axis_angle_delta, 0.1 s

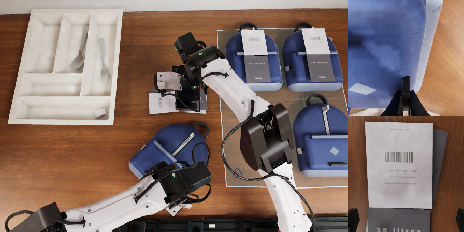R 423 75 45, -2 35 -94, 99 13 3, 92. L 151 137 88, 28 32 -91, -75 66 0, 6. Camera 59 55 896, 32 3 -95, 5 -100 -2

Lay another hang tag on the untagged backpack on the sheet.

right position: -0.7 -0.3 -1.4; rotation: -0.70 0.61 -0.37 2.1; gripper: 9.2
left gripper: 0.0
